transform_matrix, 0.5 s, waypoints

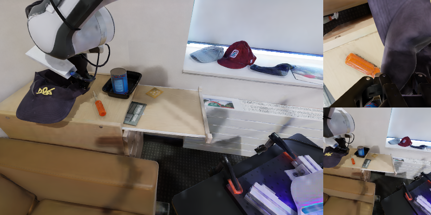R 635 477 119, 16 12 -98, 75 62 21, 30. Camera 62 429 478, 66 -36 -66, -43 -90 6
matrix: -0.636 0.754 0.164 0.635 0.772 0.624 0.124 0.477 -0.009 0.205 -0.979 0.119; gripper: 0.030

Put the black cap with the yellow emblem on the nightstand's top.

matrix: -0.514 0.841 0.168 0.659 0.858 0.503 0.106 0.515 0.004 0.198 -0.980 0.063; gripper: 0.000
